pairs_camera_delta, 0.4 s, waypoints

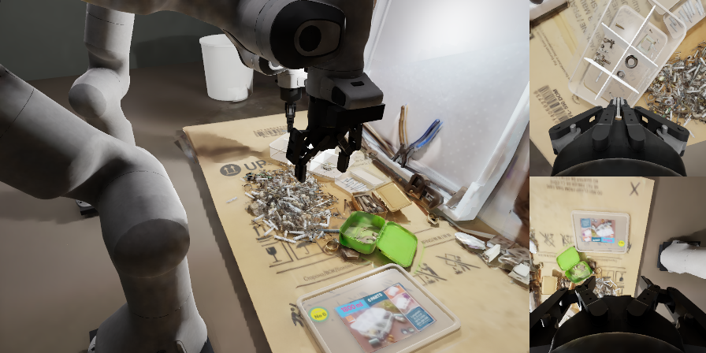R 108 -7 666, -3 85 52, -90 21 -38, 85. L 92 -180 1279, 3 85 53, -6 53 -85, 5. Camera 647, 0 -85 -53

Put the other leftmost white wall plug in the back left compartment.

L: position x=+39 y=-37 z=+55 rotation rx=+0.5 ry=+20.9 rz=+14.9 grip=-5
